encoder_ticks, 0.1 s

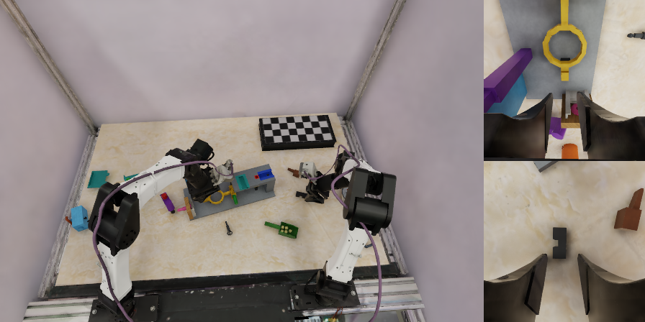R joints -19 113 69 -45 -45 -91, 355 -325 24, 21 67 -71, 95 -30 0, 45. L joints -32 117 93 -53 10 42, 348 75 76, 7 -27 -96, -97 -24 0, 37. Camera -131 -43 983, 56 -3 -83, -6 -100 0
1836,3337,2831,1533,1540,1009,45,1679,3377,3105,1443,2167,2532,37

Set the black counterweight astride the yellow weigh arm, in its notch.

1839,3335,2816,1550,1533,1017,46,1679,3377,3105,1443,2167,2532,37
